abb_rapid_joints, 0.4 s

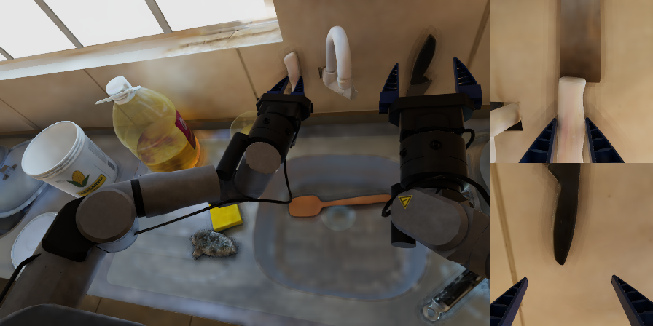R joints -85 -79 99 -104 31 56 -139, 626 -309 383, 100 -3 8, 3 100 -4, 85. L joints -101 16 -103 -55 -172 -50 -28, 696 -53 313, 98 -14 -15, 14 99 1, 27. Camera 155 -212 829, 48 36 -80, 19 -93 -30
T_ROB_R: MoveAbsJ [-84.6,-79.5,98.9,-103.6,30.5,56.3,-138.9], vmax, fine, tool0;
T_ROB_R: g_MoveTo 85.0;
T_ROB_L: MoveAbsJ [-101.1,16.4,-103.5,-55.5,-171.6,-49.9,-28.0], vmax, fine, tool0;
T_ROB_L: g_MoveTo 26.8;

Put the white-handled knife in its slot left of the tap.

T_ROB_R: g_MoveTo 84.9;
T_ROB_L: MoveAbsJ [-101.2,16.7,-103.5,-56.2,-171.5,-50.3,-28.0], vmax, fine, tool0;
T_ROB_L: g_MoveTo 70.3;
